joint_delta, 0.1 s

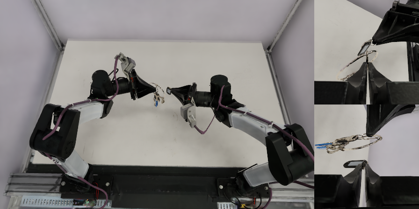R joints 25 83 42 21 -53 -84, 321 -30 202, 19 96 -21, 38 13 92, 2. L joints -16 94 42 57 58 -28, 332 53 208, 26 -96 -2, -89 -25 37, 2. Camera -171 21 956, 50 1 -87, 2 -100 0

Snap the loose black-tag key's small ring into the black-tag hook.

R514510524524528513498 L500494505489498506498
